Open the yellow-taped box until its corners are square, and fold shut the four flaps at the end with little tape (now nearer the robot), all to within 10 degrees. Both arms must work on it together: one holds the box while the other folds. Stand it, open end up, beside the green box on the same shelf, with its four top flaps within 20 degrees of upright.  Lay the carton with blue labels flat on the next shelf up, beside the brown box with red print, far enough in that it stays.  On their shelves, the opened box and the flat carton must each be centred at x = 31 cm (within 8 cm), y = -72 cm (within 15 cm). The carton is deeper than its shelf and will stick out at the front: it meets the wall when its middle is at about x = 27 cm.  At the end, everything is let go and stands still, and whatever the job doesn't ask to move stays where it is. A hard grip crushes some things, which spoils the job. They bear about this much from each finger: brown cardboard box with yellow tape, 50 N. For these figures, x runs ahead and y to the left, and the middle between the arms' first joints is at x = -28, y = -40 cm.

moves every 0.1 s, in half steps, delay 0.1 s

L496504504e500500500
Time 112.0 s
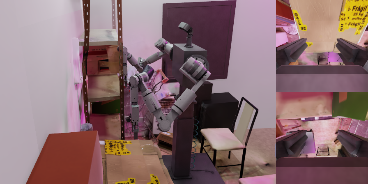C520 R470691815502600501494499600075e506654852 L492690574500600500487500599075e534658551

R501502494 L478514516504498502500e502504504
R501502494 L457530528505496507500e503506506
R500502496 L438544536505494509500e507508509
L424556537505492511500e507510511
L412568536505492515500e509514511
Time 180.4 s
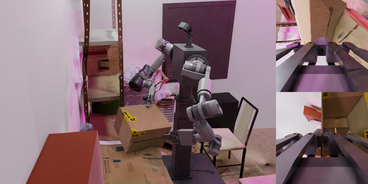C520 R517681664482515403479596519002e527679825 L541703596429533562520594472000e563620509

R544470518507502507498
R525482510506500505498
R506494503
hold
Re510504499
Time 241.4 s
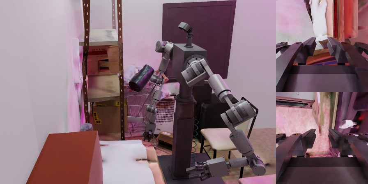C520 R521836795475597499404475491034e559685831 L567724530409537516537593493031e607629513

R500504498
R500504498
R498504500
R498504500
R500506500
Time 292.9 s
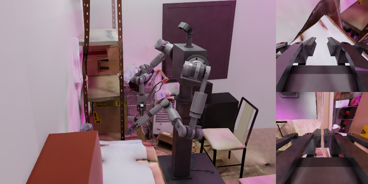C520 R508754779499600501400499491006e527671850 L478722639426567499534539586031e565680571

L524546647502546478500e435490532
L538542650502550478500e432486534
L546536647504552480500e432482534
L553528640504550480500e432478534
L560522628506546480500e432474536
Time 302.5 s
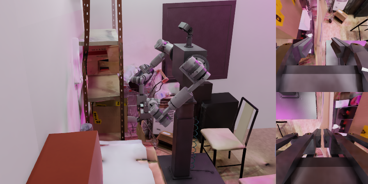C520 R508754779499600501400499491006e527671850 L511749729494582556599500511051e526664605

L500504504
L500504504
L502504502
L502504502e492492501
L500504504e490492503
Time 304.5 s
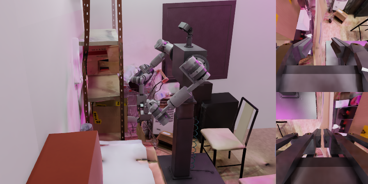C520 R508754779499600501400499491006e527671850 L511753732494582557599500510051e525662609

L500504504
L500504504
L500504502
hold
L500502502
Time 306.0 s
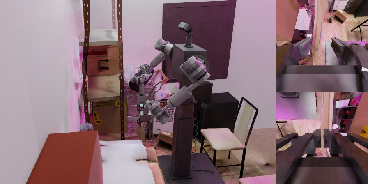C520 R508754779499600501400499491006e527671850 L511756733494582556599500511051e525661612

L500506502
L500506504
L500504504e493492505
L500504504e491492505
hold
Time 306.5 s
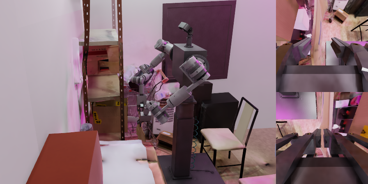C520 R508754779499600501400499491006e527671850 L511757734494582556599500510051e525660613

hold
hold
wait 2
L500500500500500500460
L500500500500500500460
L500500500500500500461
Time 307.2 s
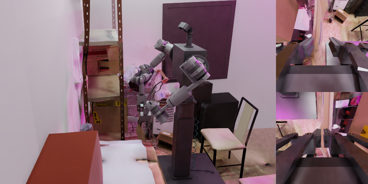C520 R508754779499600501400499491006e527671850 L511758734494582556599500510030e524660614

L500500500500500500481
L500500500500500500495
L500500500500500500495
L500500500500498500495
hold
hold
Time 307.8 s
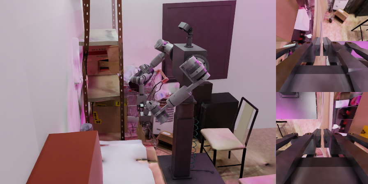C520 R507754779499600501400499491006e527671850 L511758734494582556599501510006e524660614

hold
hold
R500500500500500498540
R500500500500500498540
R500500498500498500535
R500502500500498500516
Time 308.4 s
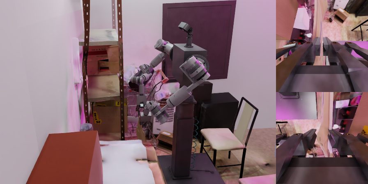C520 R508754779500600501400500492038e527671850 L511758734494583556599500511006e525660614

hold
hold
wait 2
R499502512494500499500
R498504522490500499500
R497504530490500499500
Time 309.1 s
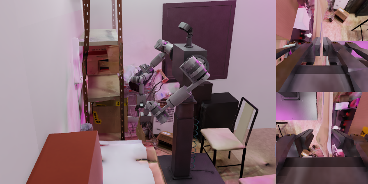C520 R507754780500600498400500491046e528669853 L511758734494583556599500511006e525660614

R497504528490500499500
R498504524492502499500
R498504522492502499500
R498506526492500499500
R497506528490500499500
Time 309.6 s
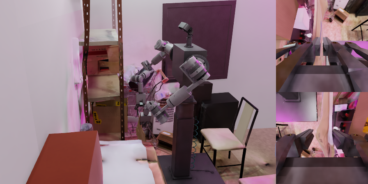C520 R506755786501599489400500491046e533663866 L511758734494583556599500511006e525660614

R497504528490500499500
R498504524492500499500
R498504522492502499500
R498504522492502497500
R498504522492500497500
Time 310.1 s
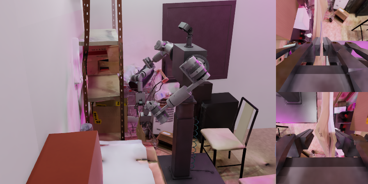C520 R506756792502598481400500490046e538657875 L511758734494583556599500511006e525660614

R498502520492500499500
R498502518494500499500
R498504516494500499500
R499502512
R499502512496502500500
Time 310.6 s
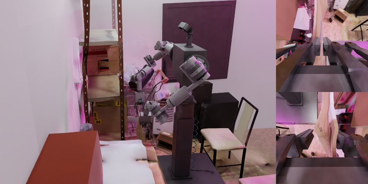C520 R505757797503597475401500490046e541652881 L511758734494583556599500511006e525660614

R499502510
R499502512496500500500
R499502510
R499502510498502500500
R499502508496500500500
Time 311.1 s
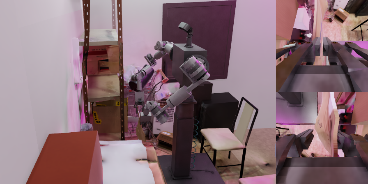C520 R505758800503596471400500490046e543649884 L511758734494583556599500511006e525660614

R499502508
R499500506
R500500504498500500500
R500502504
R499502506498502500500
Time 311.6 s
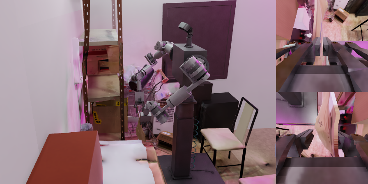C520 R505758801503595469401500490046e544648885 L511758734494583556599500511006e525660614

R500500504
R499500506498500500500
R499500506
R499502506
R500502504498500500500
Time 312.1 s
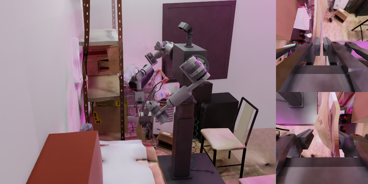C520 R505758803503595468400500490046e545646886 L511758734494583556599500511006e525660614

R500500504
R500500504498500500500
R500500504
R500500504498500500500
hold
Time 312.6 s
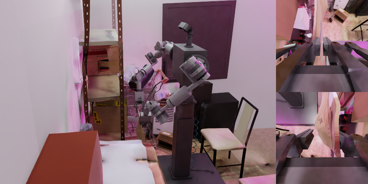C520 R505758804503594466401500490046e545646887 L511758734494583556599500511006e525660614

hold
hold
hold
R498500500500500500460
R498500500500502500460
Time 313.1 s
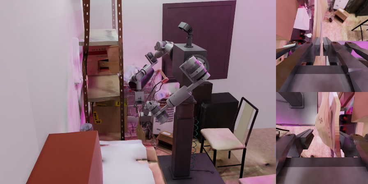C520 R505758804503594466401500490041e545645887 L511758734494583556599500511006e525660614

R500500500500500500465
R500500500500500500485
R500502500500502498494
R500500500500500498494
R500500500500500500494
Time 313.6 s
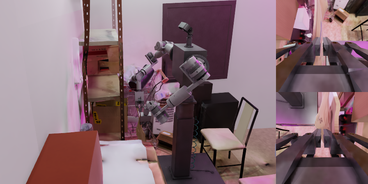C520 R504758804504594465401500490006e546645887 L511758734494583556599500511006e525660614

hold
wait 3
R500500500496500500494
R500500500494502499494
R500500498494500499494
R500500498492500499494
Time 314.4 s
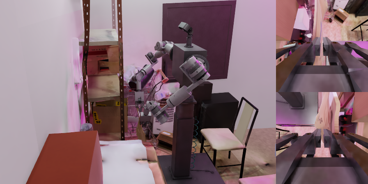C520 R505758804504593464401500490006e546645888 L511758734494583556599500511006e525660614

hold
hold
hold
hold
hold
hold
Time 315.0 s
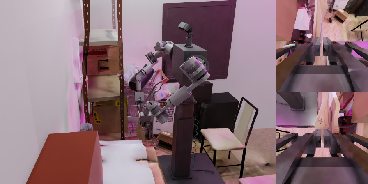C520 R505759804504592461401500490006e547645888 L511758734494582556599500511006e525660614

hold
hold
L500500500500500500540
L500500500500500500540
L500500500500500500538
L500500500500500500518
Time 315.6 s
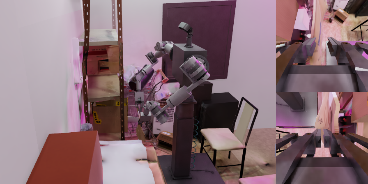C520 R504758804504592461400500491006e547645888 L511758734494582556599500511039e524660613

L500500500500500500505
hold
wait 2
L502470478
L504440458
L499434450
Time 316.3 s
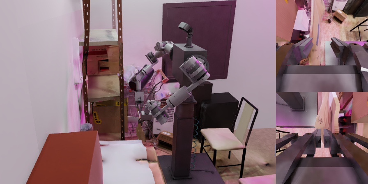C520 R504758804504592461400500491006e547645888 L513753732495582557599500510049e523660610

L501432450
L501432448
L501432450
L499462472
L497492494
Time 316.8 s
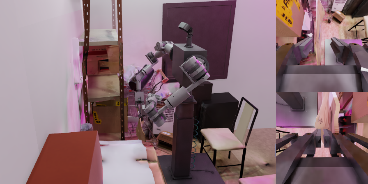C520 R504758804504592461400500491006e547645888 L513735720494582557599500510049e517656595

hold
hold
L495502493e499498490
L480504478504498500500e497496468
L460508454508494501500e498494438
L445510428510492501500e500488412
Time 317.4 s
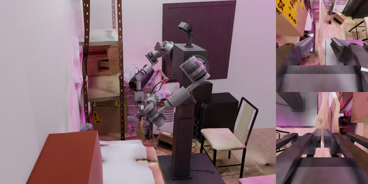C520 R504758804504592461400500491006e547645888 L509735716493581558599500512049e517654589

L437508406512490503500e506482392
L433504385514488503500e514472375
L436498367514488503500e523460364
L446488352514490503500e534448359
L457478343514492505500e544436358
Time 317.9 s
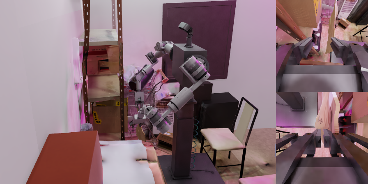C520 R504758804504592461400500491006e547645888 L493735687485572567598501522049e521647558

L471468339512492505500e553426364
L489456340512494503500e562416373
L503448348512494503500e567410388
L515444361510496503500e569408404
L526444378506500503500e562408424
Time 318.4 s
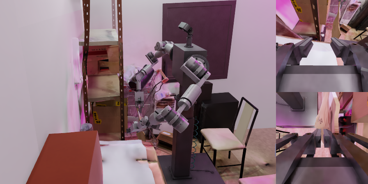C520 R504758804504592461400500491006e547645888 L489724646478563575596502527049e536627525

L526444398506498499500e556416441
L526452418506500501500e550430457
L523462444e539448472
L515478469e524470484
L505492488e509490495
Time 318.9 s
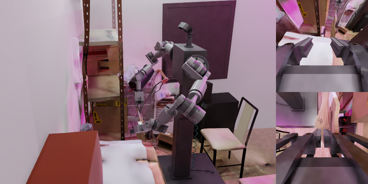C520 R504758804504592461400500491006e547645888 L496711625478559577596501527049e549608511

hold
hold
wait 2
R497498506e504500500
R490494519500502498494e514504499
R484490537499506494494e524508498
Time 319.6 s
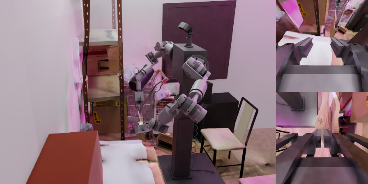C520 R503758805504592461400500490006e548645888 L497711624478560577596500527049e550607511

R483486553497510492494e534508497
R486480561495512491494e540508498
R494478566495510491494e542506498
R500476562493510491494e538504498
R501478550493510493494e532502499
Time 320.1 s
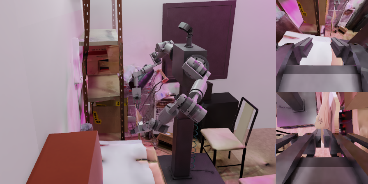C520 R499753820507590457400506498006e557646888 L497711624478560577596500527049e550607511

R503486532496506496494e520500500
R503494512e508500501
hold
hold
hold
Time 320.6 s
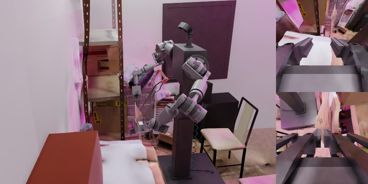C520 R500750826507589454400509502006e561647888 L497711624478560577596500527049e550607511

hold
R505498509498502496494e502500498
R517488530493506487494e504502498
R529472549486510479494e504500498
R535454554478512476494e502500498
R534440543472512477494e502500498
R527438531471512483494e502500498
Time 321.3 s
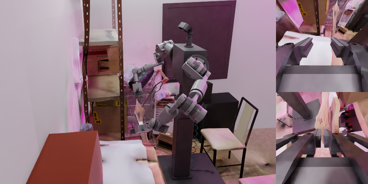C520 R506742836517580442403525506006e561647887 L497711624478560577596500527049e550607511

R515456515481508490494e502500500
R506482505492502497494e500500500
hold
hold
hold
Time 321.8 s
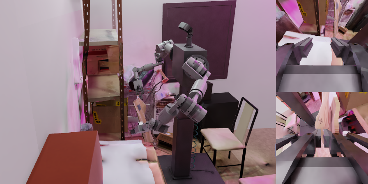C520 R509735839519572433405532507006e562647887 L497711624478560577596500527049e550607511

hold
R504486502494504495494e500500500
R511448507477516488494e502500500
R515404515459526484494e506498501
R510376523449530487494e504498500
R503378526450526493494e502498500
R500416520468518499494e502500500
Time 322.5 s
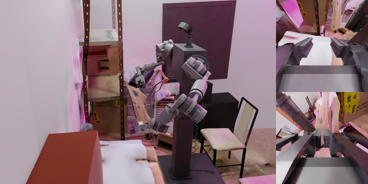C520 R512713843510545411411545512006e563646887 L497711624478560577596500527049e550607511

R499466508488508501494e504500500
R502494502
hold
hold
hold
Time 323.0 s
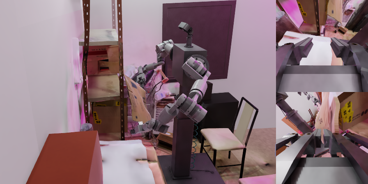C520 R512706844505536407412546513006e564647886 L497711624478560577596500527049e550607511

R514488479488502497494e507512491
R546456438458506494494e531542467
R577420411426514493494e558568439
R588400418414520496494e576576423
R583408448424520499494e572564423
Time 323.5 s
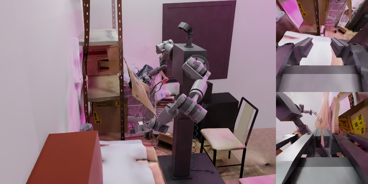C520 R523693831498497400414552500006e571655879 L497711624478560577596500527049e550607511

R557442475452514501494e548540444
R521480492482506500494e518514478
R504498498
hold
hold
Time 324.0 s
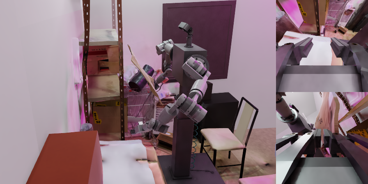C520 R533683826490468406414551492006e581663869 L497711624478560577596500527049e550607511

hold
R494496503500500498494e500498502
R481484512499502488494e507492507
R468472521498504478494e515486511
R463464527496506476494e519482514
R467462527496506480494e517484514
R478474518497504486494e511488509
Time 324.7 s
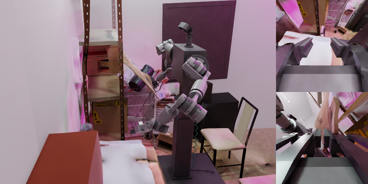C520 R526677830482468407424564493006e583661871 L497711624478560577596500527049e550607511

R491490507e502496504
hold
hold
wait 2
R494500499500498498494e496498504
R476500500503498488494e493494509
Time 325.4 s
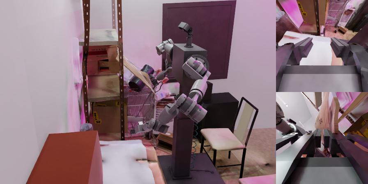C520 R524674832480468407427568493006e585659872 L497711624478560577596500527049e550607511

R456500502508498477494e494486516
R440498502509496471494e492482521
R434494502509498469494e490480525
R432490499509500469494e494478524
R438488500507500471494e492478521
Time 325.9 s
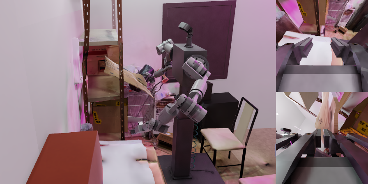C520 R510674832475481405447585496006e583656876 L497711624478560577596500527049e550607511

R450490499504502476494e494482518
R470492499501502486494e497490510
R490496501e498496504
hold
hold
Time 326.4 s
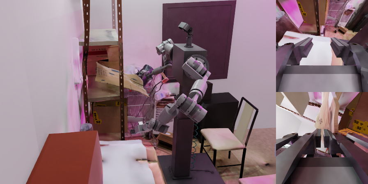C520 R501672832472487405461592499006e582652880 L497711624478560577596500527049e550607511

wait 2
R494498499500500498494e498498502
R478494498501500488494e495492508
R458488494502500478494e494484516
R446484493503502472494e492478519
R443478490503504468494e492476519
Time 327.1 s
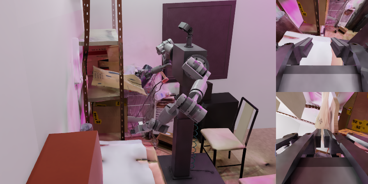C520 R494670831471491405473596500006e581650882 L497711624478560577596500527049e550607511

R441474488501504468494e492476519
R447476487499504470494e488476519
R459480488500504476494e492480515
R476486494501502486494e495488510
R492494499e498496504
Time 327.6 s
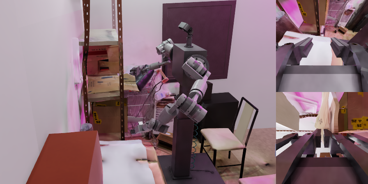C520 R481664828466500406500600500006e579644887 L497711624478560577596500527049e550607511

hold
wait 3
R500502500
R500504500
R500506500e498524482
R500506500e498530478
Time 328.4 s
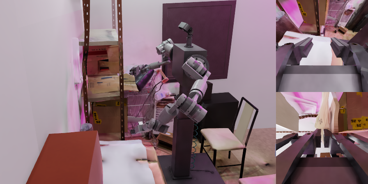C520 R481665828466501406501600501006e578644887 L497711624478560577596500527049e550607511

R500504500
hold
R500504500
R500506500
R500506498e497516488
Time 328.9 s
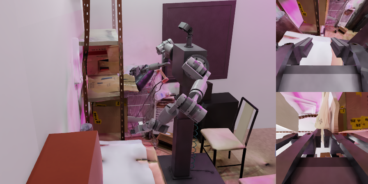C520 R481666828466501406502600501006e578648884 L497711624478560577596500527049e550607511

R500506500e497516488
R500506500
R500504498
R500506500
R500506500
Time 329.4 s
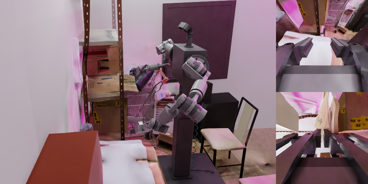C520 R481666828466501406501600500006e578650882 L497711624478560577596500527049e550607511

R500506500
R500506500
R500500500
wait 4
R500502500500500500514
R500500500500500500508
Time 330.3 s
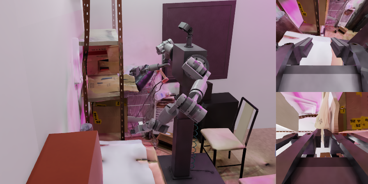C520 R481666828466500406500600500006e577650882 L497711624478560577596500527049e550607511

R500500500500500500519
R500500500500500500513
R500498500500500500523
R500498500500500498516
R500498500500500500510
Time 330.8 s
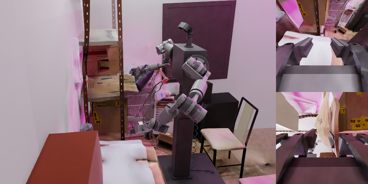C520 R481666828466501406500600501034e577650882 L497711624478560577596500527049e550607511

hold
hold
hold
R506502517e498496504
R527508557500500498500e497484514
R549506597e494470524
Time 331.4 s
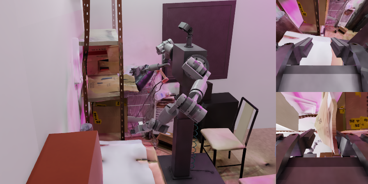C520 R482667831466501406501600501039e577649883 L497711624478560577596500527049e550607511

R562496612e491464527
R559486602e490466525
R540486566500500502500e492476517
R516492524e495490508
R504498504
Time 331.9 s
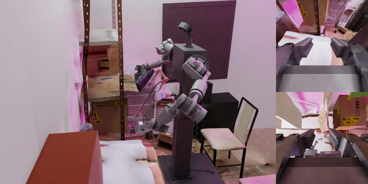C520 R495665854466501406500600501039e576642888 L497711624478560577596500527049e550607511

hold
hold
hold
hold
hold
